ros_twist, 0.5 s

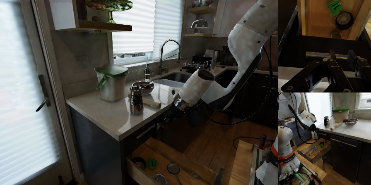R 474 124 3, 46 4 -89, -11 99 -1, 29. Camera 170 666 428, 62 -70 -36, -75 -66 1

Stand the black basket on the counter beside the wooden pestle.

twist: {linear: {x: 0.008, y: 0.022, z: -0.141}, angular: {x: 0.01, y: -0.08, z: 0.00}}
gripper: {position: 0.028}
